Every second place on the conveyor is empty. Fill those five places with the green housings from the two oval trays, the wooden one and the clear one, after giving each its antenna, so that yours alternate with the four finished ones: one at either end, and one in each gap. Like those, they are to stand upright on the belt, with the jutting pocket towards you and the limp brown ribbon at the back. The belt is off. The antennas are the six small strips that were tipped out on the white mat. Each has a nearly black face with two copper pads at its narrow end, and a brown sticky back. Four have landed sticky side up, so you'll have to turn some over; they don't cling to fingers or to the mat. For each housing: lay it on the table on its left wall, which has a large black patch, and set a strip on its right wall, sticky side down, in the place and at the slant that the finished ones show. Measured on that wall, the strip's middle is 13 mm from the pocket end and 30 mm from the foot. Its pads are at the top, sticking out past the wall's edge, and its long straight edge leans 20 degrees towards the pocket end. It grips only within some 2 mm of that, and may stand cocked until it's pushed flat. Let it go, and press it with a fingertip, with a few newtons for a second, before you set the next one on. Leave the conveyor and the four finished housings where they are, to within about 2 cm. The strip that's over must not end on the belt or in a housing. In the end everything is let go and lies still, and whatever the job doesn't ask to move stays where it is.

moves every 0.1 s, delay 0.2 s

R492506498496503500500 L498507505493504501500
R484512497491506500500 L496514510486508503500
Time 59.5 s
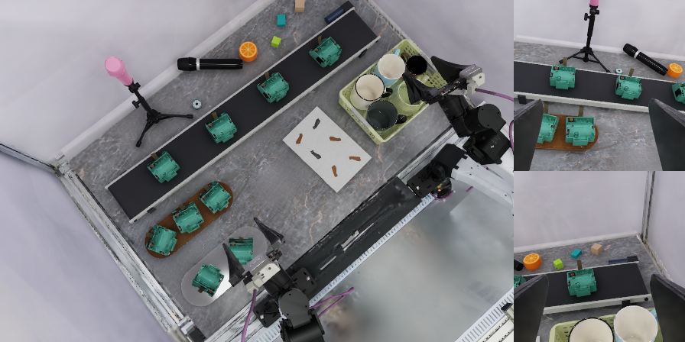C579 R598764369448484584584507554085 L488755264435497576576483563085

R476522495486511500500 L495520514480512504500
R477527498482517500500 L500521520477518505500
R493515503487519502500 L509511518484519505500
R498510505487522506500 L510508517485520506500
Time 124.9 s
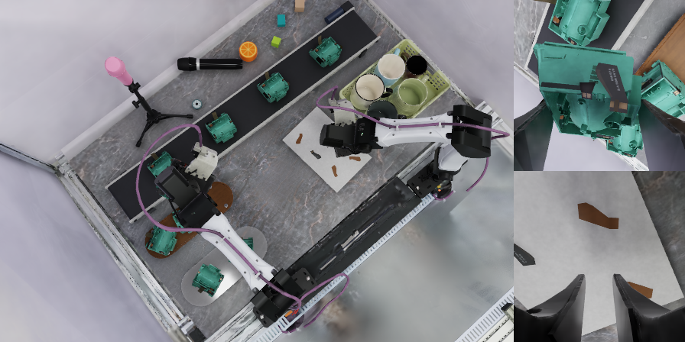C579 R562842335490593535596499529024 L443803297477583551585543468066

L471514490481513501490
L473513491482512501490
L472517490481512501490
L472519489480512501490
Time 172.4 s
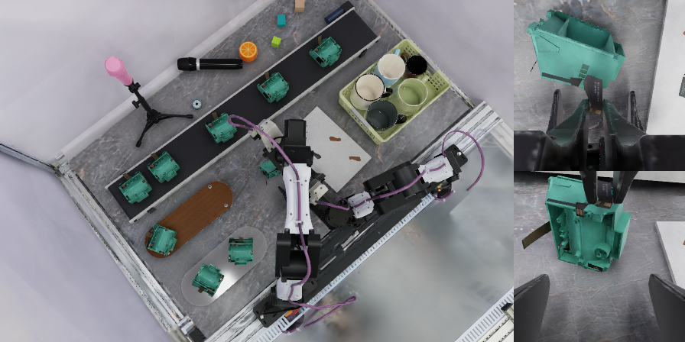C579 R522841310430501571571497570083 L517829317476594523571501570009

hold
hold
hold
hold
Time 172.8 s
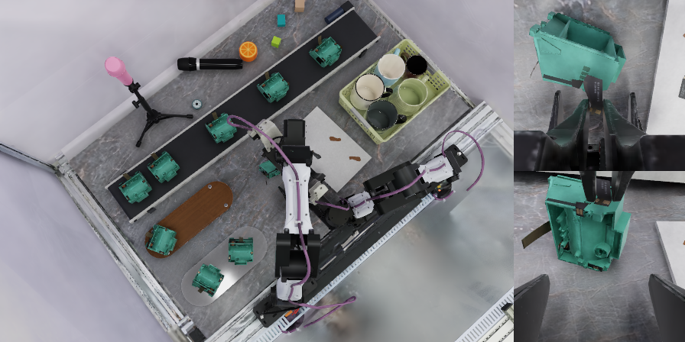C579 R522841310430501571571497570083 L516829317476594523571501571009

L500501499
L500503499
L500505499
L500505500
L500505501
L500504502
L500505502
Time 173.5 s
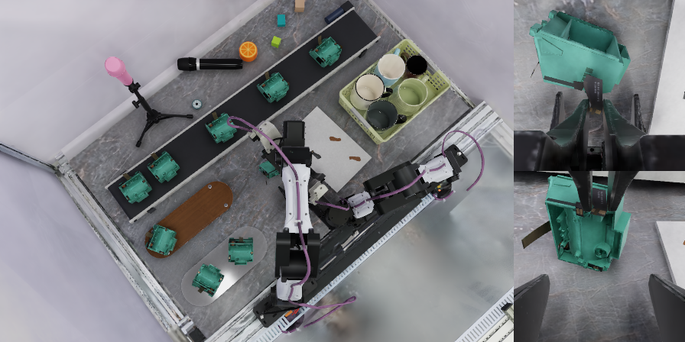C579 R522841310430501571571497570083 L516830317476595522571502571009

L500507502
L500506500
L500506499
L500505499
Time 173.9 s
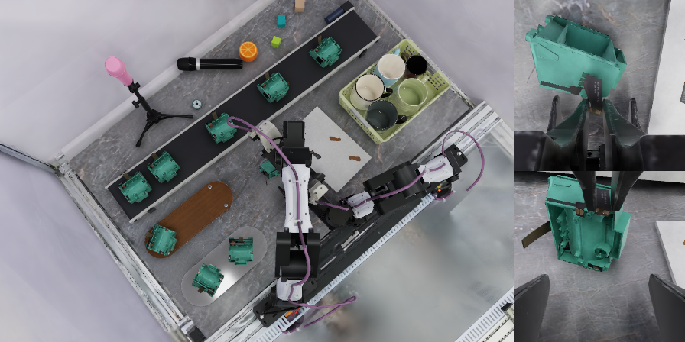C579 R522841310430501571571497570083 L516831318476594524571500571009

L500505499
L500505499
L500505499
L500505499
L500505499
L500505498
L500504499
L500504499
L500503499
hold
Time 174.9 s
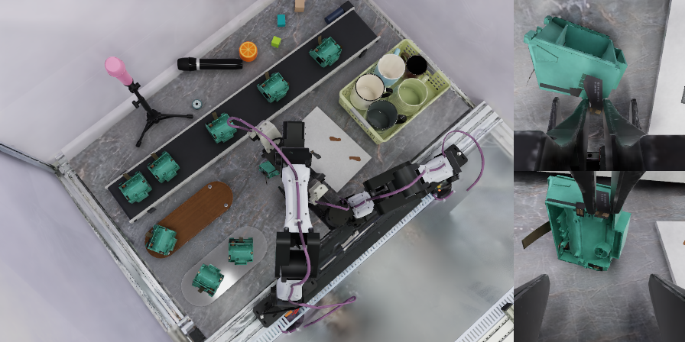C579 R522841310430501571571497570083 L516832317476594524571500570009

hold
L500500499499500500515
L500500499499500500515
L500500500499500500512
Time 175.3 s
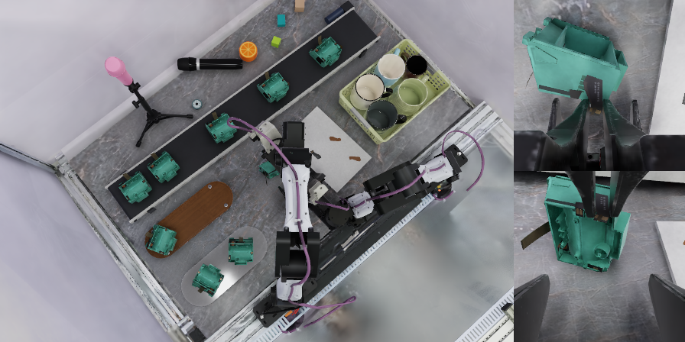C579 R522841310430501571571497570083 L516832317476594524571500570010

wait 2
L500499501
L500499501
L501492502503500500500
L501485503505500500500
L501478503507500500500
L501471504509500500500
L501466504511500500500
L501462504512500500500
L501466508508500500500
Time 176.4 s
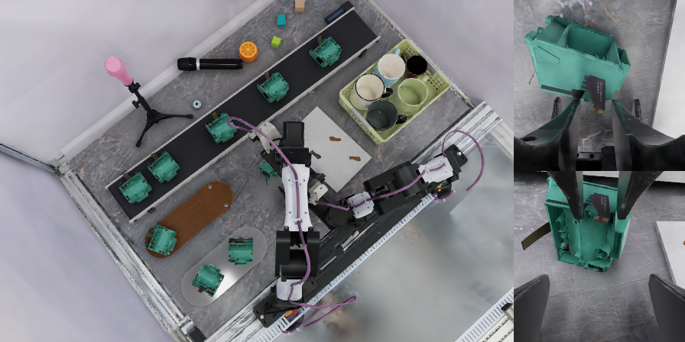C579 R522841310430501571571497570083 L516832317476594523571501570023

L500473511503500500500
L500480511
L500491507498500500500
L500501499495500500500
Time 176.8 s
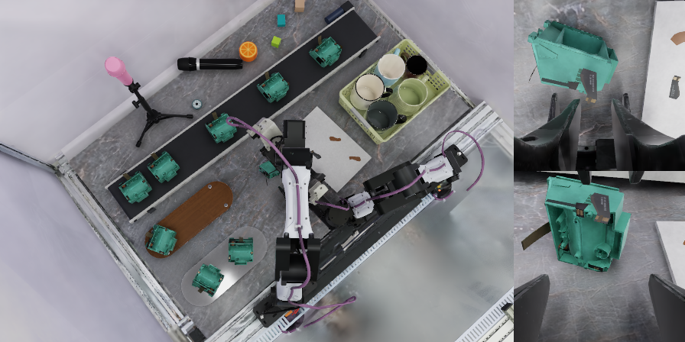C579 R522841310430501571571497570083 L516825320476593528571497570023

L500502498495500500500
L500500501497500500500
L500497502
L500494501
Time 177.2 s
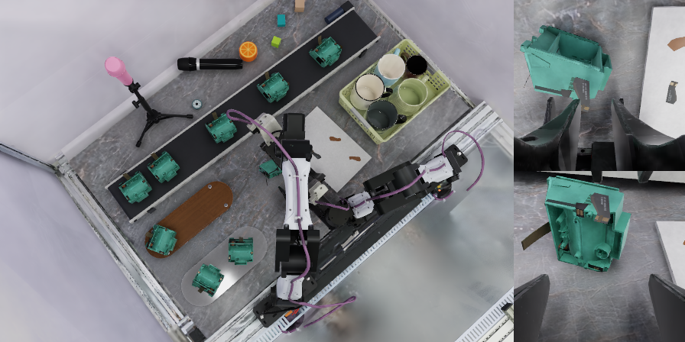C579 R522841310430501571571497570083 L516827322476594524571500570023

L500492500
L500490500
L500490500
L500490500
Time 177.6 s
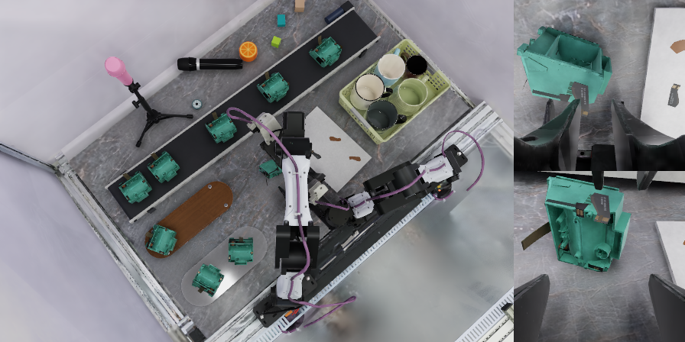C579 R522841310430501571571497570083 L516829322476594522571501570023

L500491500
L500492500
L500493500
L501493500
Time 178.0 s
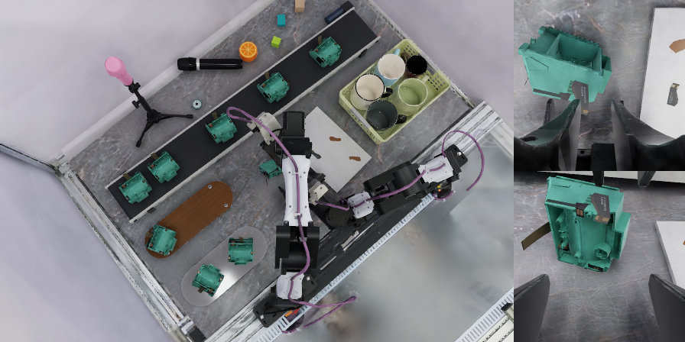C579 R522841310430501571571497570083 L516828322476594522571502570023

L500494501
L500494501
L501494501
L500495501
L500497501
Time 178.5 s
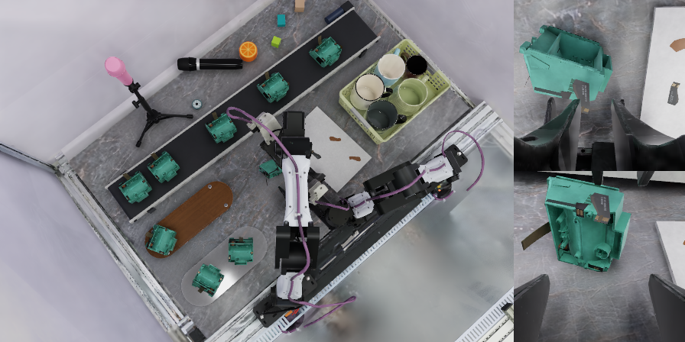C579 R522841310430501571571497570083 L516827322476594522571502570023

L500499500
hold
hold
hold
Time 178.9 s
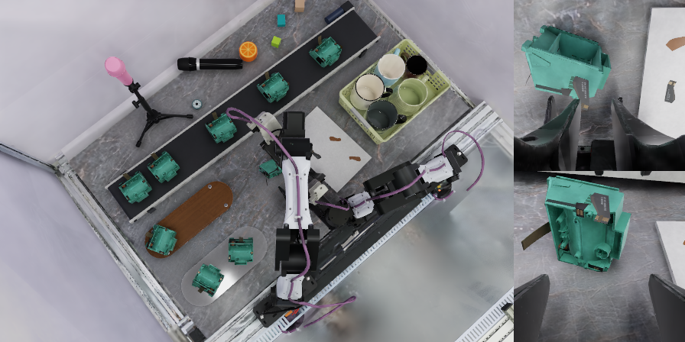C579 R522841310430501571571497570083 L516826322476594524571500571023

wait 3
L500506500
L501511501
L501515501
L501519500
L501521499
L500519500
L501517500498500500500
L501517500497500500500
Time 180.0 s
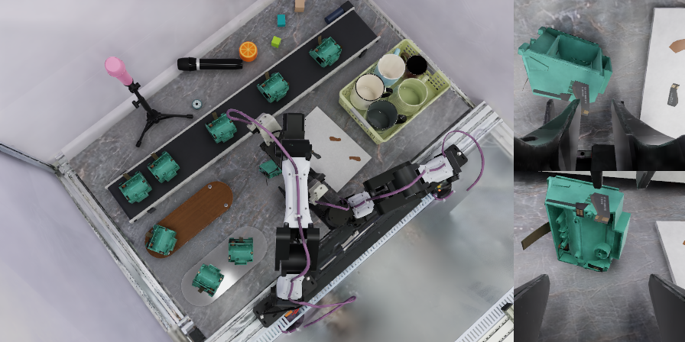C579 R522841310430501571571497570083 L516829322476594524571500571023

L501518498496500500500
L501520497494500500500
L501522496494500500500
L501524495493500499500
L501523495493500499500
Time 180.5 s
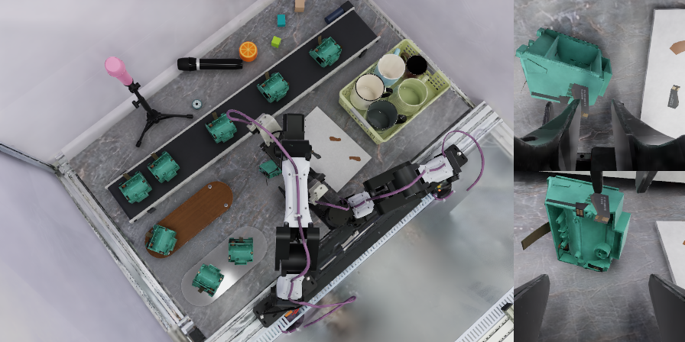C579 R522841310430501571571497570083 L516829322476594524571500571023

L501521495494500499500
L502519495494500499500
L502518495495500499500
L502518495495500499500
